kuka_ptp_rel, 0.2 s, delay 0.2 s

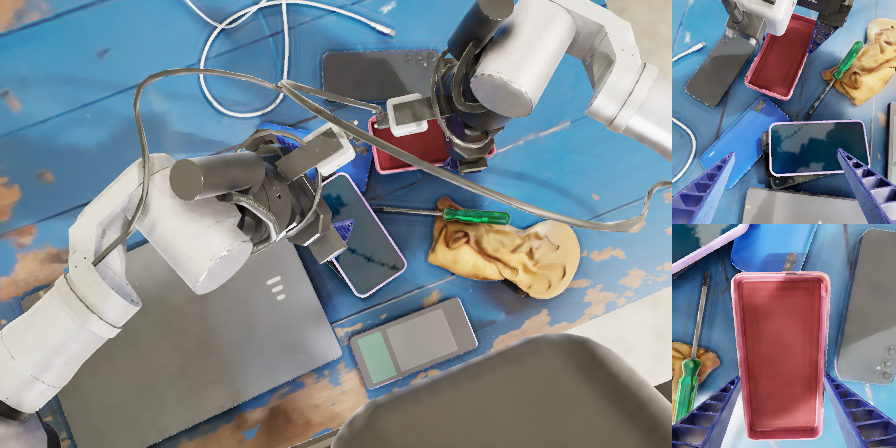R joints -42 -51 40 -91 -65 78 -131, 387 -218 48, 5 23 -97, 98 -21 0, 81. L joints -56 41 -54 -104 67 61 102, 360 -41 129, 10 -57 -82, -98 -19 1, 102. Camera 180 19 997, 15 -6 -99, -38 -93 0

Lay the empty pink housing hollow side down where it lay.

R: PTP_REL {A1 0.65, A2 -1.22, A3 -4.25, A4 3.89, A5 -7.83, A6 1.27, A7 -2.00}
R: GRIP(40.3)
L: PTP_REL {A1 2.19, A2 0.25, A3 2.75, A4 2.36, A5 6.00, A6 -2.42, A7 2.93}
L: GRIP(102.0)
